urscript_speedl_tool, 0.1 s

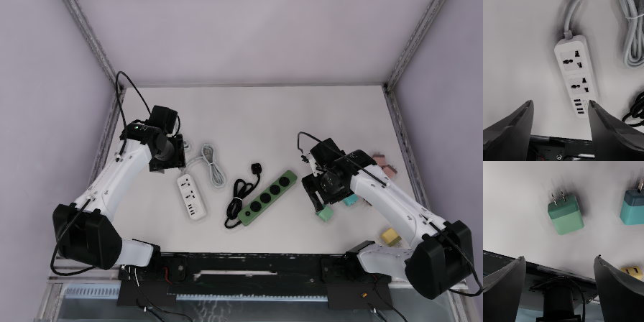R 238 831 329, -3 98 19, 90 -6 43, 64. L -235 788 429, -5 93 35, 99 1 12, 50. Camera 945, -2 87 49, 100 3 0

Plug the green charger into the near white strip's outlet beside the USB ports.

speedl(in_tool([-0.027, 0.030, 0.028, 0.09, -0.09, -0.24]), a=5) # right
rq_move(56) # right
speedl(in_tool([0.000, 0.000, 0.000, 0.00, 0.00, 0.00]), a=5) # left
rq_move(106) # left
